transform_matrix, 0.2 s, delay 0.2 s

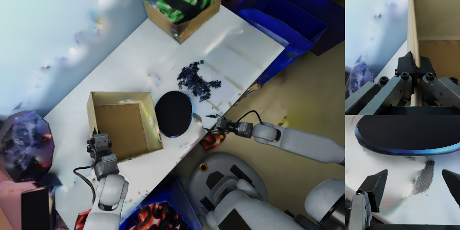R 376 -220 94, 75 42 -52, 48 -87 0, 71. L 707 184 333, 91 -13 -39, -38 -63 -67, 4. Camera 385 -83 932, 19 -4 -98, -70 -70 -11
right matrix: 0.453 0.485 0.748 0.376 0.249 -0.875 0.416 -0.220 0.856 -0.002 -0.517 0.094; gripper: 0.071
left matrix: 0.163 -0.382 0.910 0.707 -0.764 -0.633 -0.129 0.184 0.625 -0.674 -0.395 0.333; gripper: 0.004

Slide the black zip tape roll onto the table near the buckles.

right matrix: 0.453 0.485 0.748 0.376 0.250 -0.875 0.416 -0.221 0.856 -0.002 -0.517 0.094; gripper: 0.070
left matrix: 0.253 -0.359 0.899 0.678 -0.686 -0.722 -0.095 0.224 0.683 -0.592 -0.428 0.321; gripper: 0.000
